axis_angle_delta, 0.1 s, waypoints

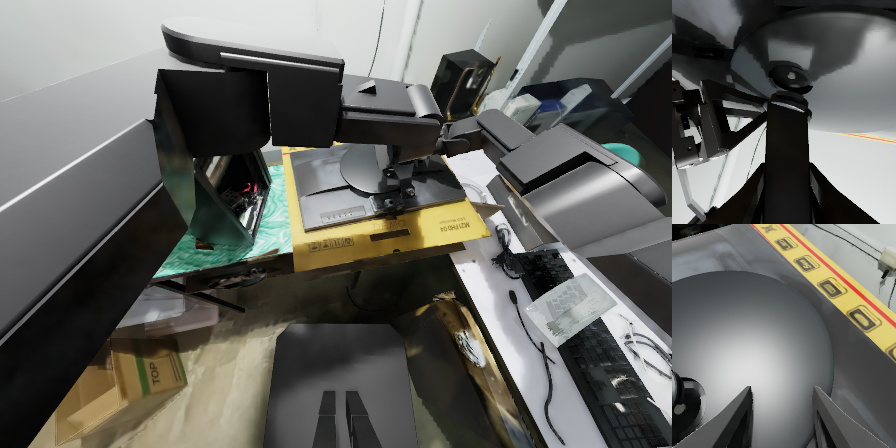R 712 -150 176, 28 77 -57, 94 -34 1, 42. L 635 -114 247, 67 -6 -74, -13 97 -20, 28. Base. Camera 218 27 626, 49 0 -87, 1 -100 1

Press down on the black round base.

right position: -0.3 -0.3 -0.6; rotation: -0.86 0.51 -0.04 0.9; gripper: 4.2
left position: 0.1 0.1 0.0; gripper: 0.0
base: 0.0 0.0 0.0
